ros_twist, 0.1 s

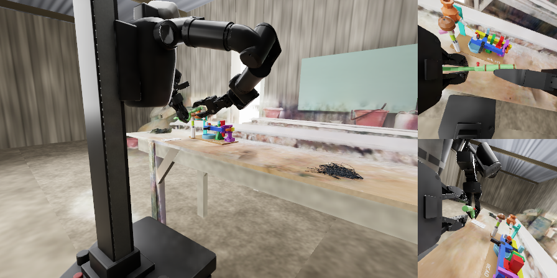R 285 -43 202, 9 96 -25, 38 -27 -89, 36. L 303 46 139, 40 -26 -88, -92 -17 -36, 12. Camera -577 -840 258, 76 62 -18, 63 -77 0

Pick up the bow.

right_twist: {linear: {x: 0.001, y: 0.000, z: 0.001}, angular: {x: -0.28, y: 0.17, z: 0.62}}
right_gripper: {position: 0.036}
left_twist: {linear: {x: 0.000, y: 0.000, z: 0.000}, angular: {x: 0.00, y: 0.00, z: 0.00}}
left_gripper: {position: 0.000}
